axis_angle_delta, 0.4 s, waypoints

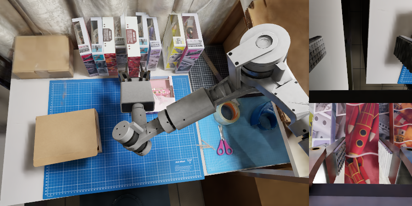R 551 -84 162, 88 -3 -47, 3 100 0, 38. L 377 432 159, -1 -1 -100, 1 -100 1, 81. Camera 234 -42 775, 28 -16 -95, -12 -98 13

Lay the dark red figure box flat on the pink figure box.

right position: -12.6 -0.4 4.5; rotation: 0.99 0.12 -0.08 14.2; gripper: 3.4
